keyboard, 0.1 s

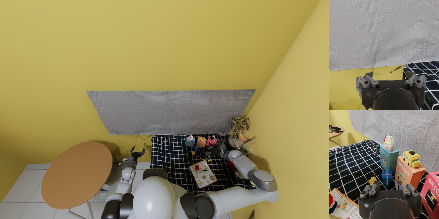R 332 1162 613, -66 55 51, 60 -1 80, 43. L -262 1155 643, 12 30 95, 99 0 -12, 90. Camera 1232, -1 71 70, 100 2 0

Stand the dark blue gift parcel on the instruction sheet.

R> a4 f4 w3 z7
